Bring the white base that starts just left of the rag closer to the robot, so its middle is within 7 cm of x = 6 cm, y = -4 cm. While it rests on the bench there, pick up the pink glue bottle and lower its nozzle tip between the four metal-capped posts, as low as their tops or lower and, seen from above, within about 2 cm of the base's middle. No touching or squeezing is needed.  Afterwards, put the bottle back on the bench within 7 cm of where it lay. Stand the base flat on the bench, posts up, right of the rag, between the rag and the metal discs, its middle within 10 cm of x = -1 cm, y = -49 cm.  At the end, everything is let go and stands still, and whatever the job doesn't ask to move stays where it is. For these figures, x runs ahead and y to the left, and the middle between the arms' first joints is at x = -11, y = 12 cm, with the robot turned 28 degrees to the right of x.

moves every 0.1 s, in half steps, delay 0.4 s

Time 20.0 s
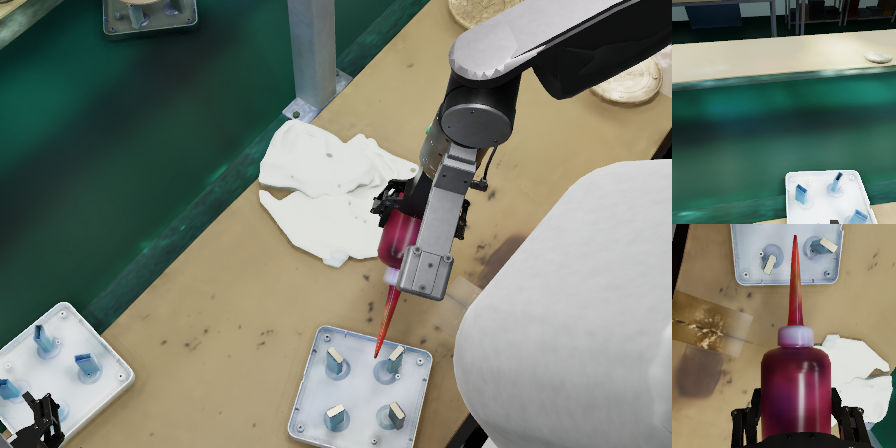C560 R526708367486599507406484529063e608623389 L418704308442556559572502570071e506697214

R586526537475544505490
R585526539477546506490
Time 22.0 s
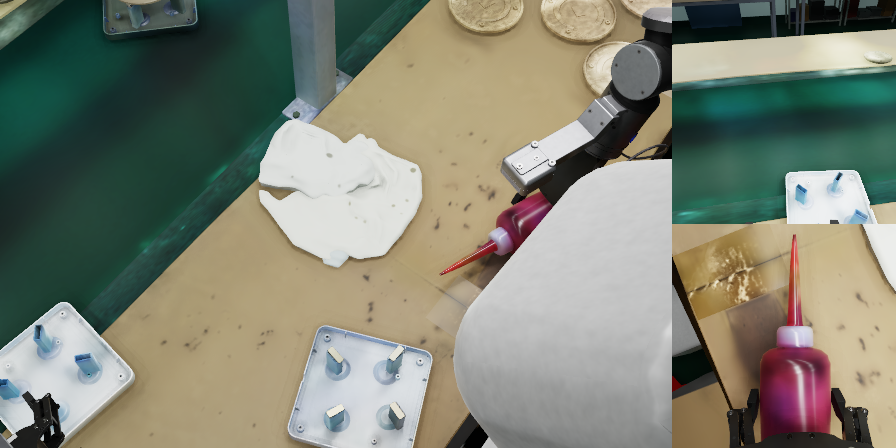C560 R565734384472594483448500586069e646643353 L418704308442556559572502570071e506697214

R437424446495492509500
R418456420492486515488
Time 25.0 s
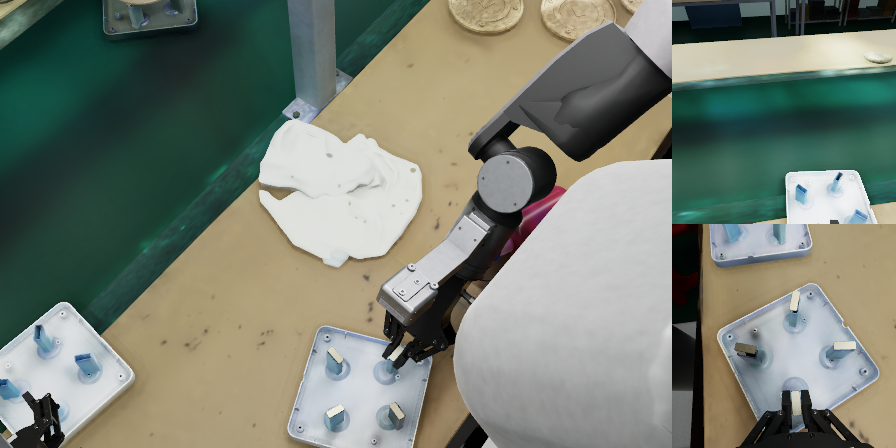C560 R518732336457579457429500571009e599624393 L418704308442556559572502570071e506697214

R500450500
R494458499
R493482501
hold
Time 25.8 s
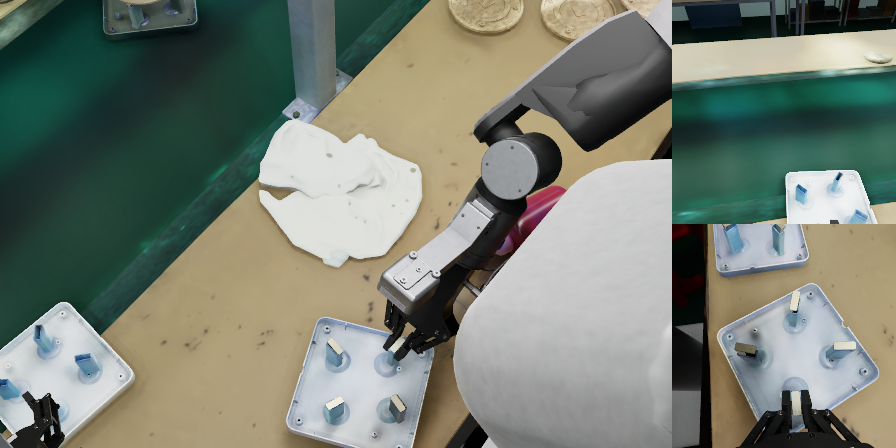C560 R518726336457579457429500571009e605623391 L418704308442556559572502570071e506697214

R490458506
R485422528501504502492
R484396550501506502492
R502422587502514506492
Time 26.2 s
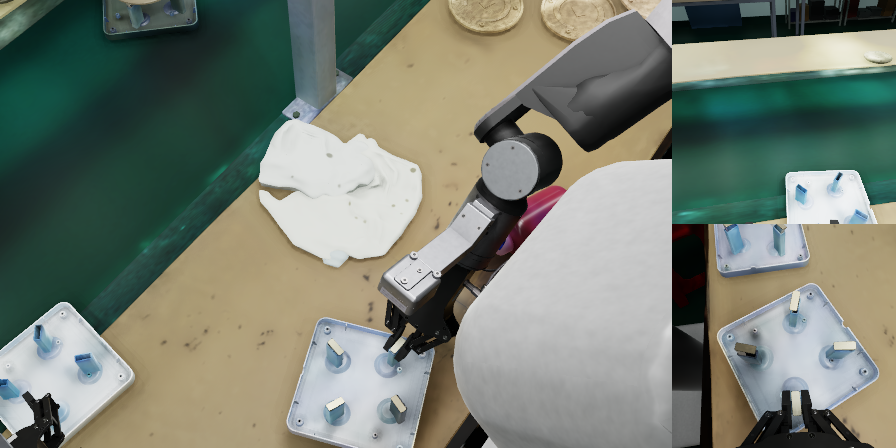C560 R519726336457579456429500571009e605623391 L418704308442556559572502570071e506697214

R525458614502518509492
R539482624498526507492
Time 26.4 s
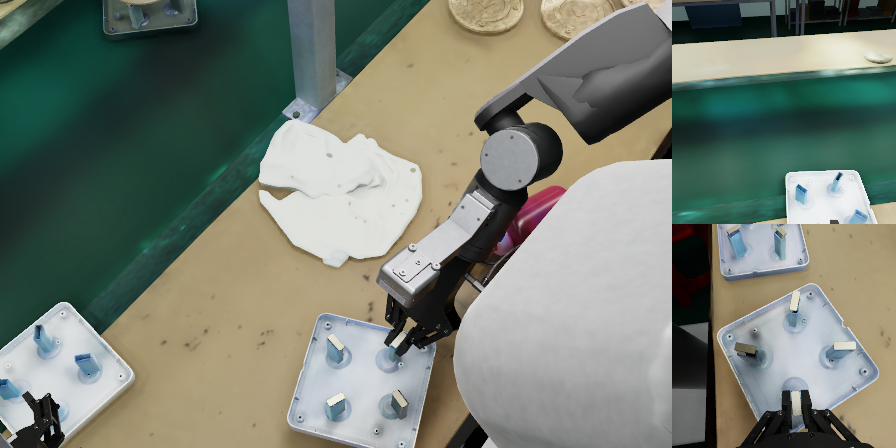C560 R519721337459580456429502570009e610624389 L418704308442556559572502570071e506697214

R544490627498526504492
R554498624498524501492
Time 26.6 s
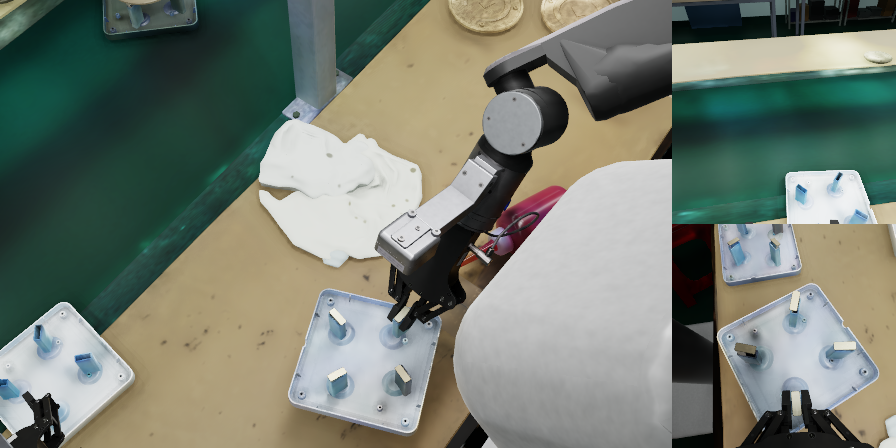C560 R520712343459581457430502571009e620628384 L418704308442556559572502570071e506697214

R557502624500524500492
R560502625500524500492
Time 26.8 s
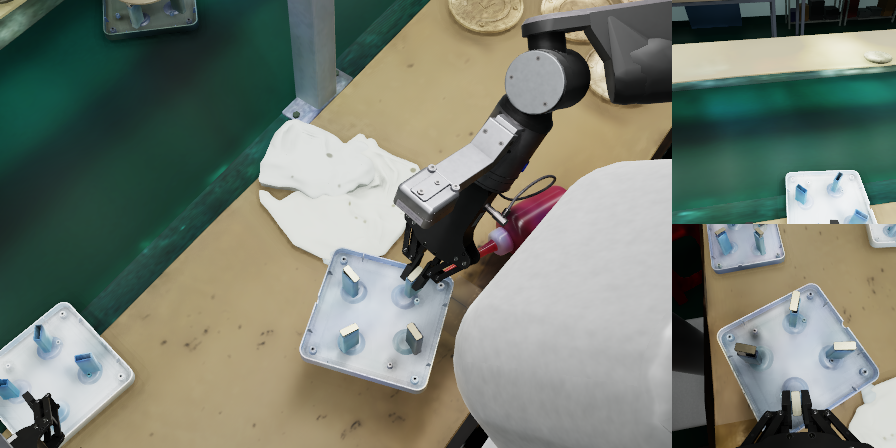C560 R523709354455580460434500575009e631640375 L418704308442556559572502570071e506697214

R560500625500522500492
R560500625500522500492
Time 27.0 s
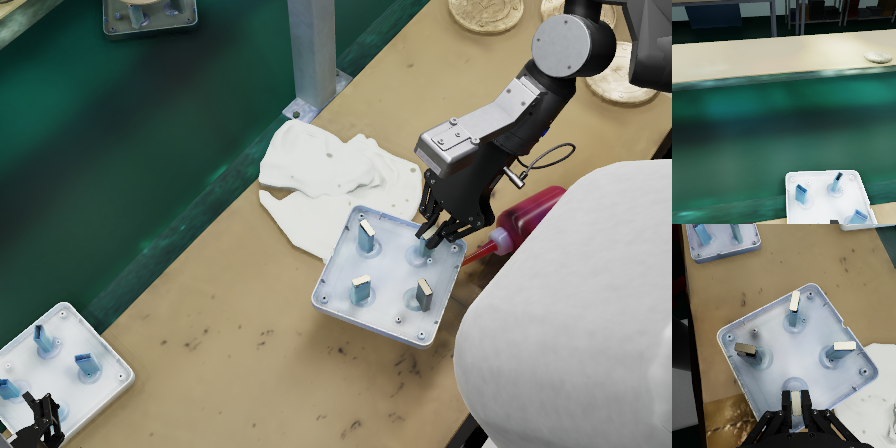C560 R528708366452579463440500580009e636646367 L418704308442556559572502570071e506697214

R560500625500522500492e501476510
R560498625501522502492e497468518
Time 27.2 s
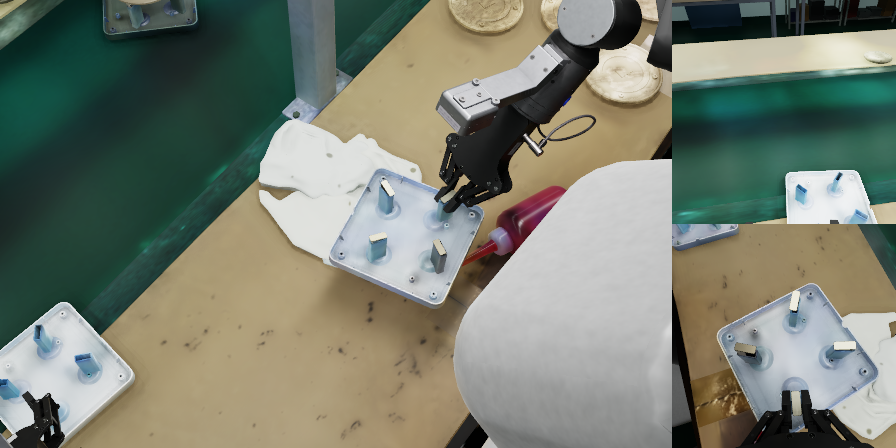C560 R534709378449579467446500584009e638648364 L418704308442556559572502570071e506697214

R564502624502522499492
R563502622500520497492
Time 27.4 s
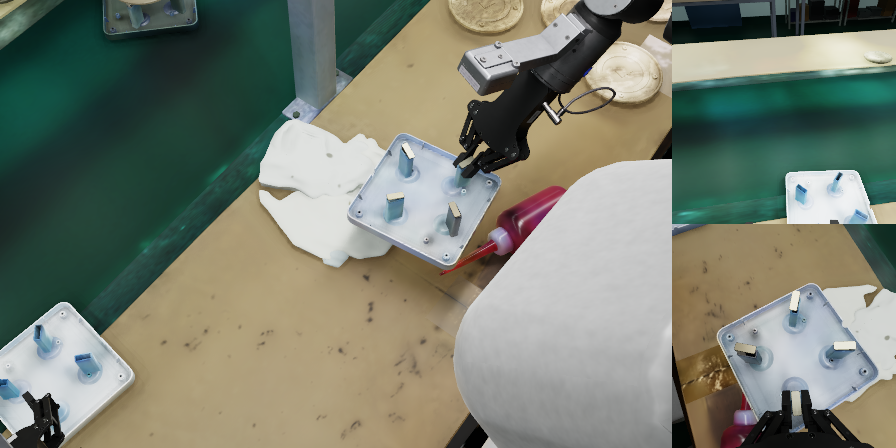C560 R540709390447579470452501588009e639649363 L418704308442556559572502570071e506697214

R559500623500520500492
R550532607500518500492
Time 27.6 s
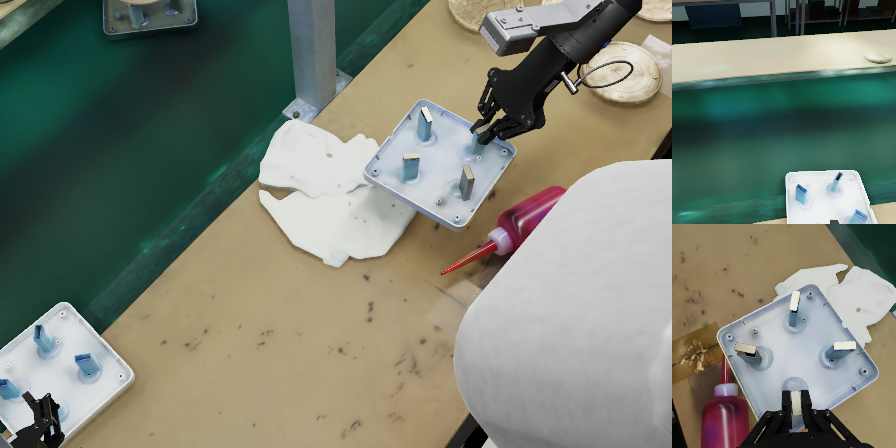C560 R546708402444579474458500591009e639647364 L418704308442556559572502570071e506697214

R546568589500516497492
R531602550499508496492
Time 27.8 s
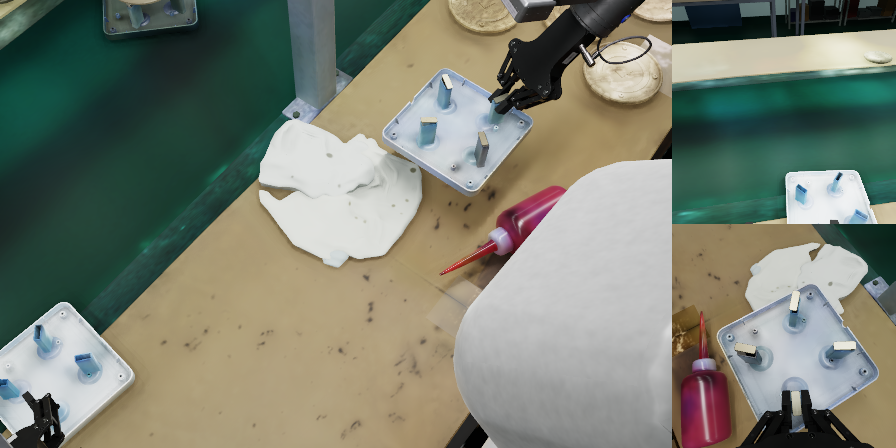C560 R552709414443579478465500594009e638644366 L418704308442556559572502570071e506697214

R517620520e397414586
R517590502499500493492
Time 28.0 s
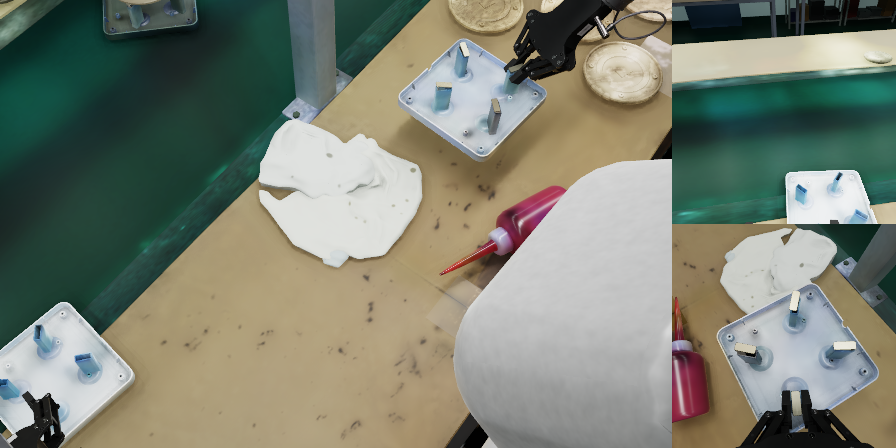C560 R557710426441579482471500596009e635642370 L418704308442556559572502570071e506697214

R525566492498498486492
R518532493498500491526
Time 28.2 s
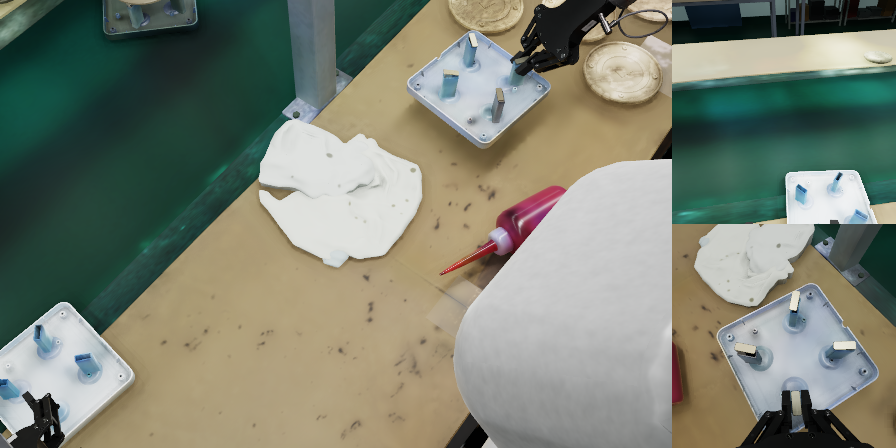C560 R560718433439578485475499597009e630638375 L418704308442556559572502570071e506697214

R506508501500500497526
R503502503500500500520
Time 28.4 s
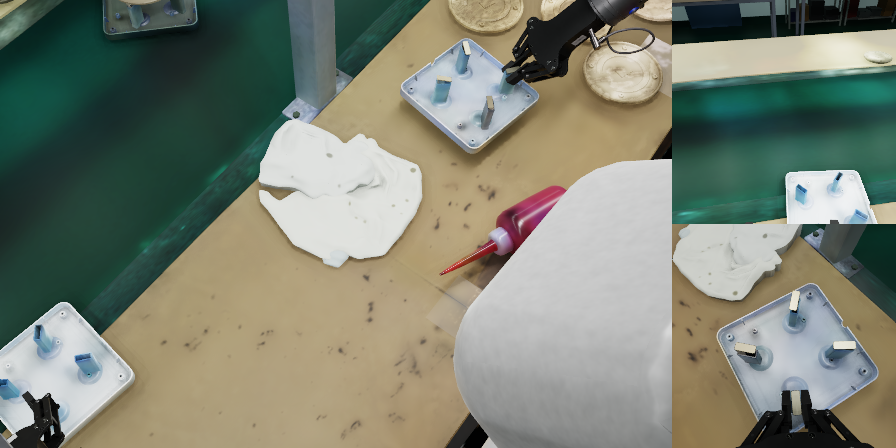C560 R560726435437576486477498597009e623631382 L418704308442556559572502570071e506697214

R501502504500500500505e491496505
hold
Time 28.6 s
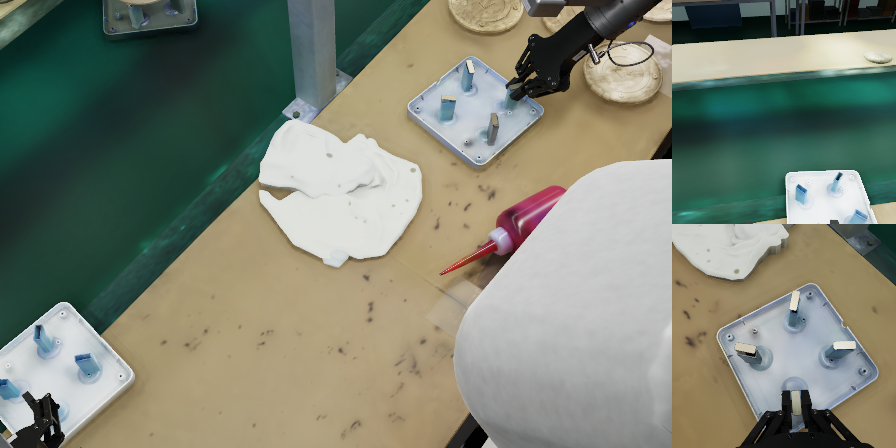C560 R562732434440579485476500597011e618629385 L418704308442556559572502570071e506697214

hold
hold
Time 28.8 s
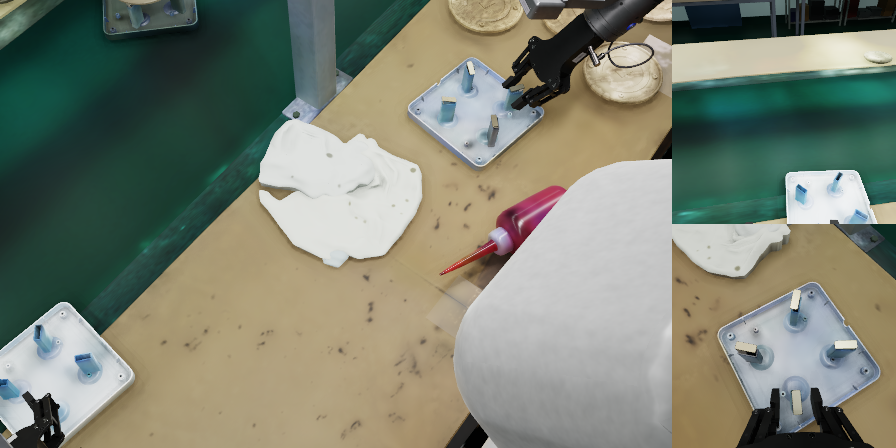C560 R562732434441579485476500597031e617629386 L418704308442556559572502570071e506697214

hold
hold
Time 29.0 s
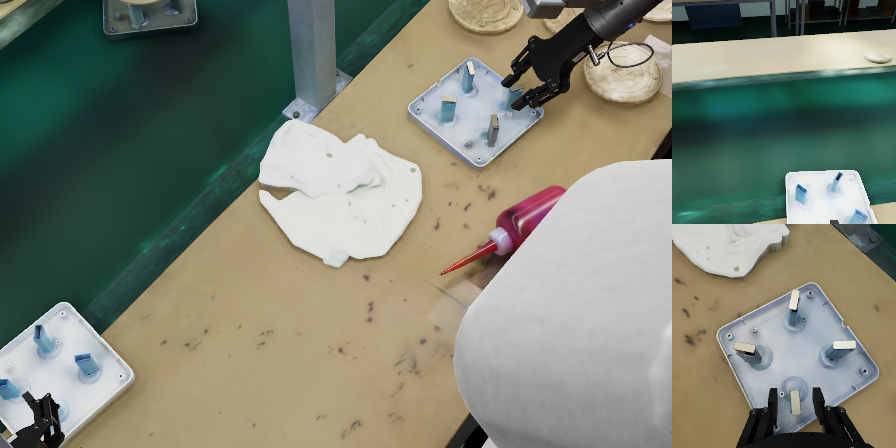C560 R562732434440579485476500597033e616628386 L418704308442556559572502570071e506697214

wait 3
R510486502
R519472505
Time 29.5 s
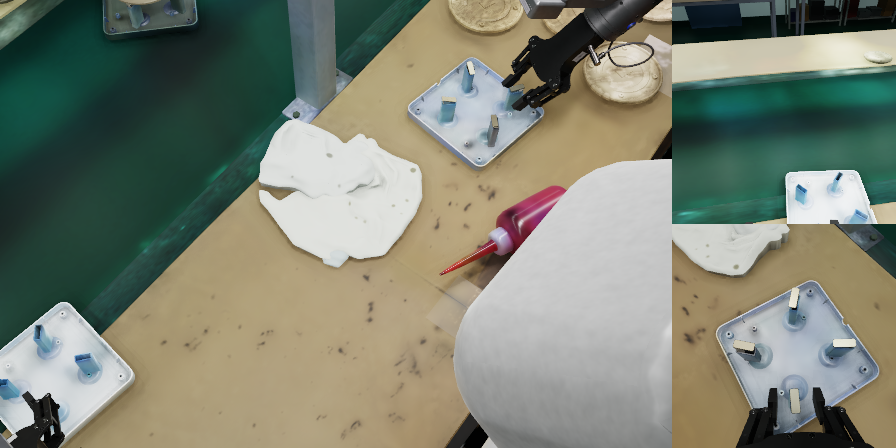C560 R562733435441579485476500597033e616628386 L418704308442556559572502570071e506697214

R536444512501502502506
R544422518501502504506
R517420527504506515506
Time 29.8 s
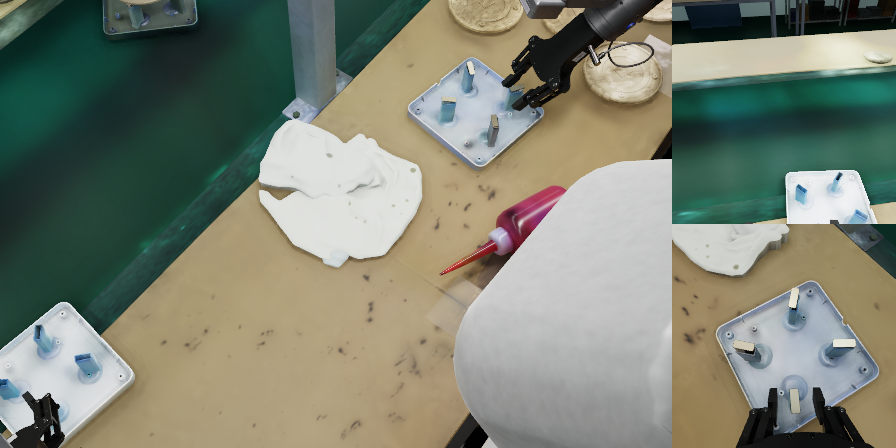C560 R563732435441580485476501597033e617629386 L418704308442556559572502570071e506697214

R515444521505504509500
R511476507
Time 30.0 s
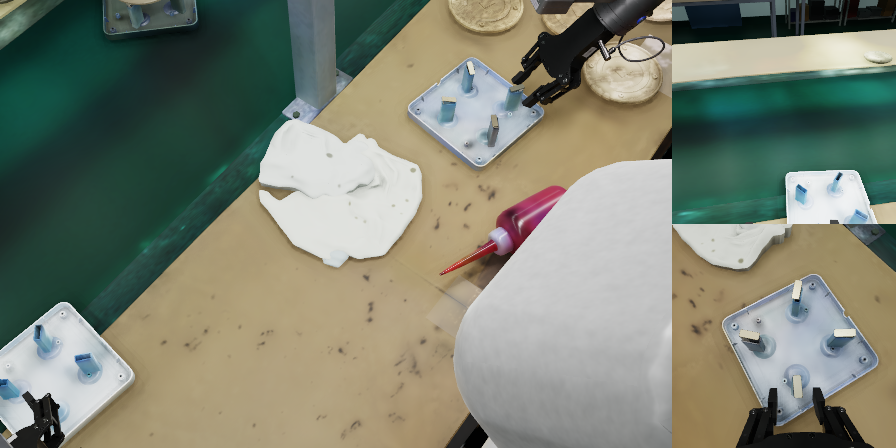C560 R568730434444581483474502597034e622631383 L418704308442556559572502570071e506697214

R503492503
hold
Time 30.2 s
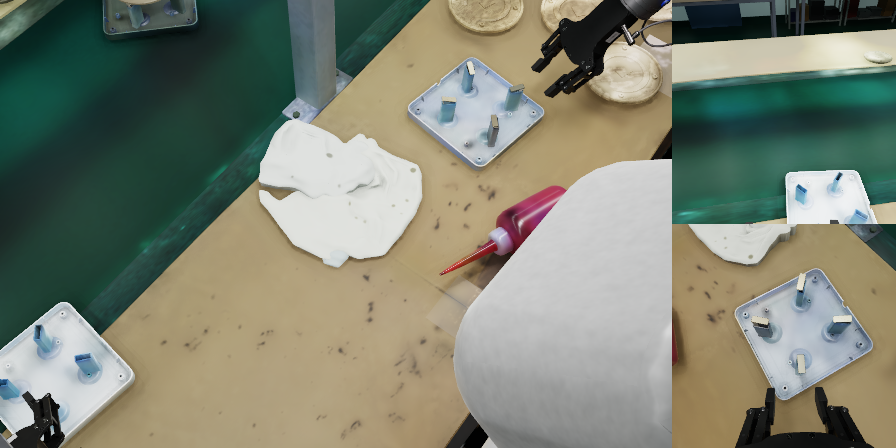C560 R572723436443581484475502597039e629636377 L418704308442556559572502570071e506697214

hold
hold
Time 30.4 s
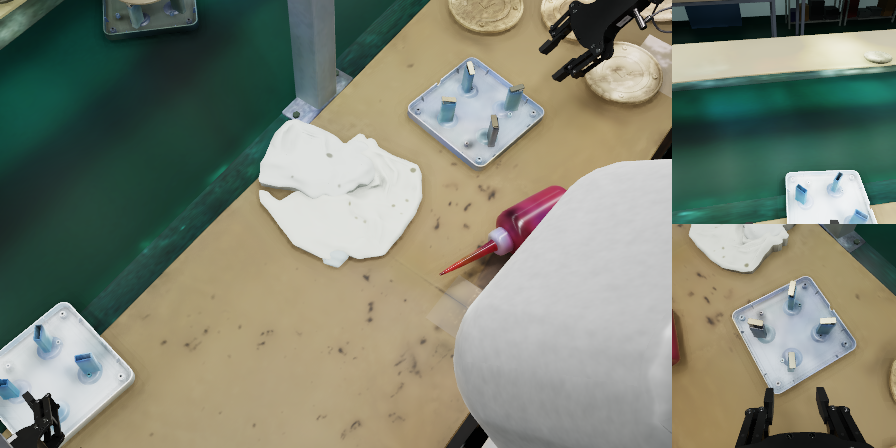C560 R573718437441579485476500597040e631639375 L418704308442556559572502570071e506697214

hold
hold
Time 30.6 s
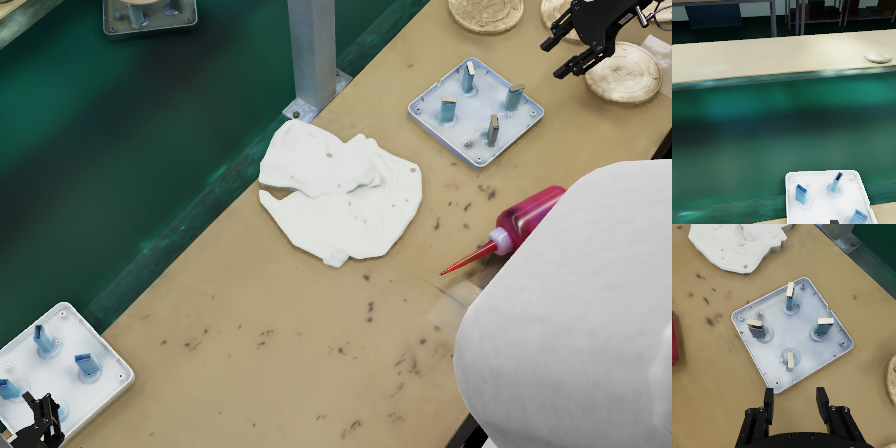C560 R573718438441579486476500597041e631639375 L418704308442556559572502570071e506697214

hold
hold
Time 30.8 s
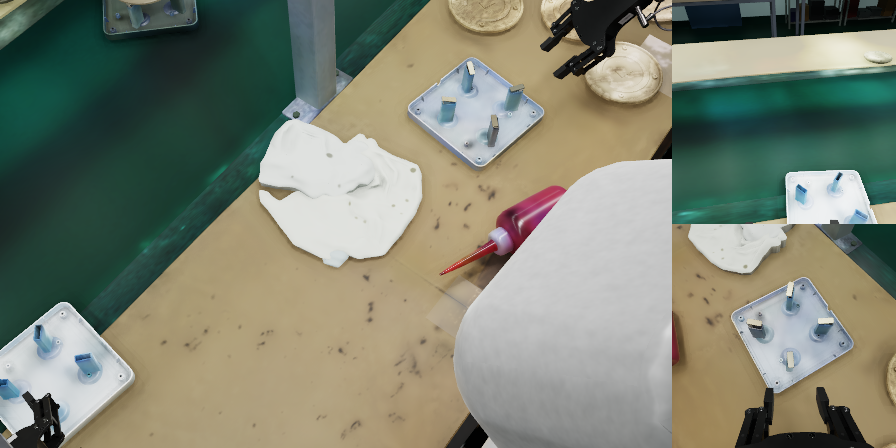C560 R573718438441579486476500597041e631639375 L418704308442556559572502570071e506697214

hold
hold
